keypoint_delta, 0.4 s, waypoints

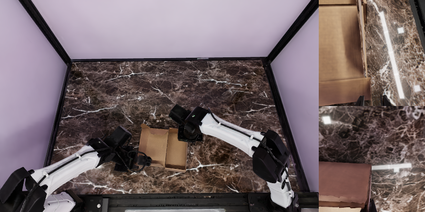R 125 867 235, 0 100 -1, 99 -1 -12, 2. L -103 853 118, 51 85 -16, -18 -8 -98, 17. Camera 908, -1 91 42, 100 1 0

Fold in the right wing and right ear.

R500500500505500499496500500 L499501500498500494501502505
